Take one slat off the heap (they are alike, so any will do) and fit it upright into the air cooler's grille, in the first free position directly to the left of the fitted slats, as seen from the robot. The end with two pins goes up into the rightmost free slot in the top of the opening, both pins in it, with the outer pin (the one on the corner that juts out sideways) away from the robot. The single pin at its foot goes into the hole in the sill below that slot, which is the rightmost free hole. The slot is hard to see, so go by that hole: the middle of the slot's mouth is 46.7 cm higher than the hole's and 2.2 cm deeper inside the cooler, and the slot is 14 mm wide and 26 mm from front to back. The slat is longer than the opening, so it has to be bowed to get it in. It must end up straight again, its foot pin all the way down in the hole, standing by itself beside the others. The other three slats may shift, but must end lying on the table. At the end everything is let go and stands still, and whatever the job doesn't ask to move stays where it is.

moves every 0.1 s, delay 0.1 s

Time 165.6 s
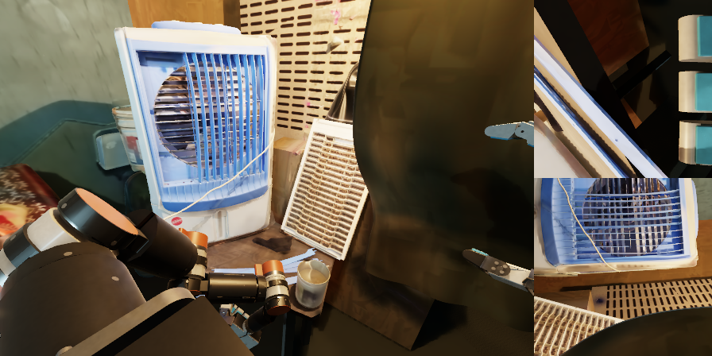C526 R581551322451538579462571441142e624598214 L472697397518510598488599492028e451626361 E545526

L504505521
L504502518
L503500514
L502500510
L501500507
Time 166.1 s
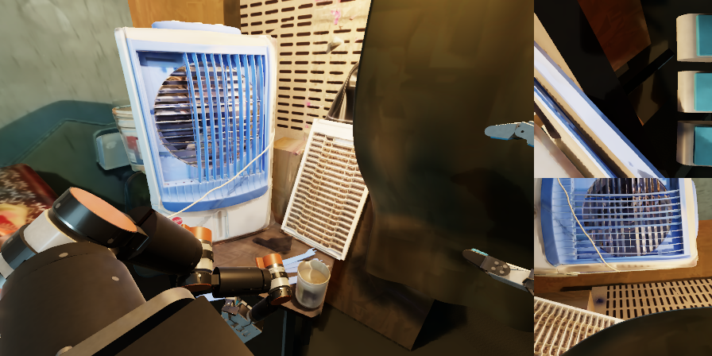C526 R581551322451538579462571441142e624598214 L474699406518510598488599492028e455623362 E545526

L500500503
hold
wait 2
L500501500
L500502501
L501503501500500500493
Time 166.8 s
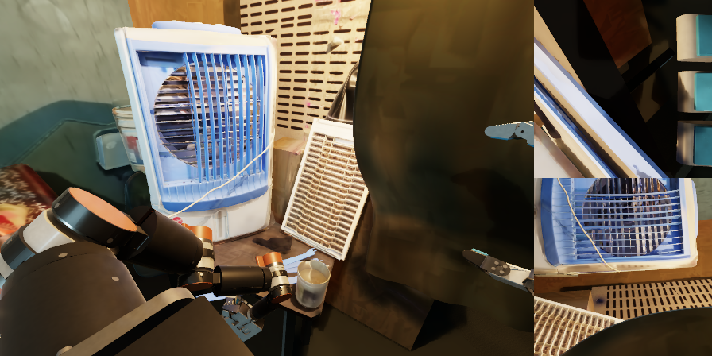C526 R581551322451538579462571441142e624598214 L474699407518510598488599493028e456623362 E545526

L501503501500500500493
L500502502500500500493
L500502502500500500491
L501502502
L501501502
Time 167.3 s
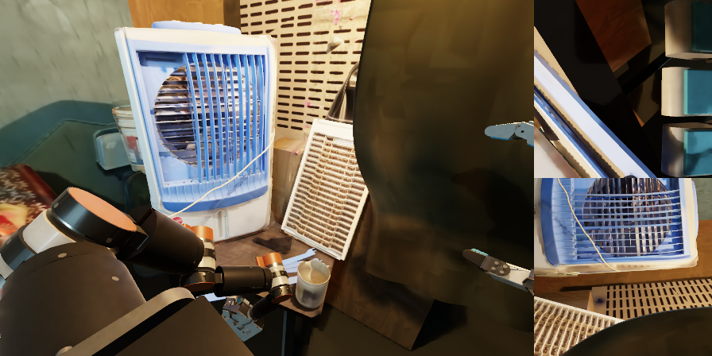C526 R581551322451538579462571441142e624598214 L474700408518509598488599493010e457622361 E545526

L501500501500500500489
L500499501500500500489
L500496500501500499500
L500494500501500498500
L500488500501500496500
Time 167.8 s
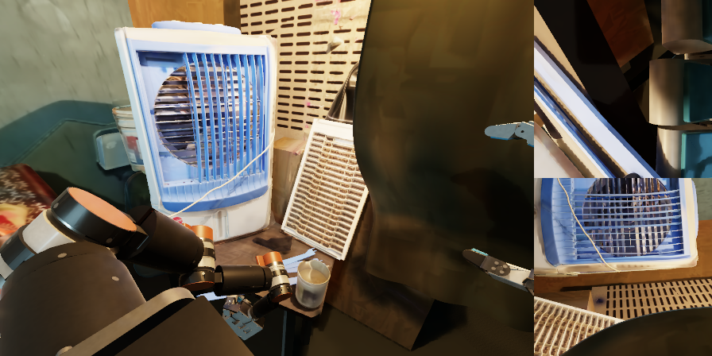C526 R581551322451538579462571441142e624598214 L474699408518508598490599493000e454622363 E545526

L500481500501500494500
L500473500502501490500
L500466500504501486500
L500462502504501484500
L501459503504501482500
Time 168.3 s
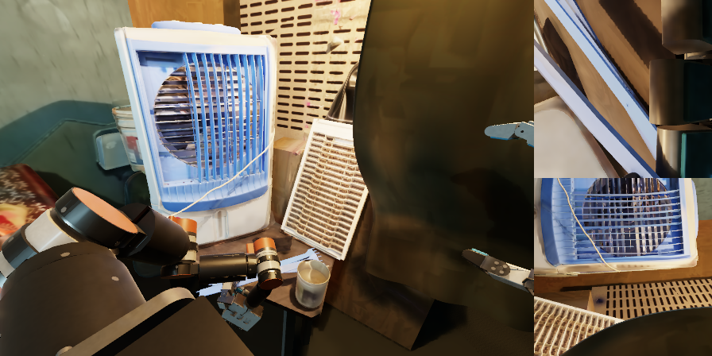C526 R581551322451538579462571441142e624598214 L475682408519499598513599498000e439621372 E545526

L507453506503501481500
L513449508503502481500
L519449510502503482500
L522450511500505483500e490469524
L525447513500505483500e491464525
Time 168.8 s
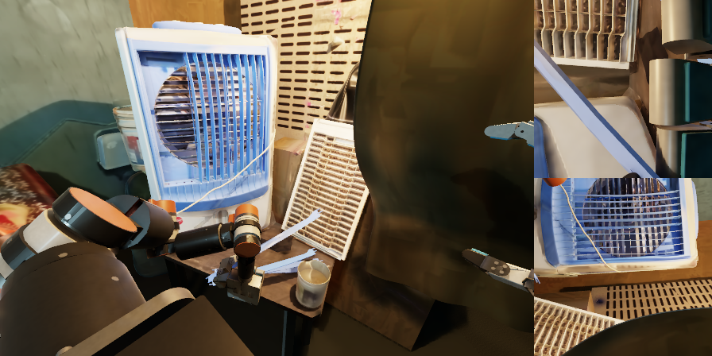C526 R581551322451538579462571441142e624598214 L483655411522489597547588499000e427611384 E545526

L527444515501505483500
L527444514501504482500
L526444514500504482500
L526446513500505483500e488463515
L524448513501504484500
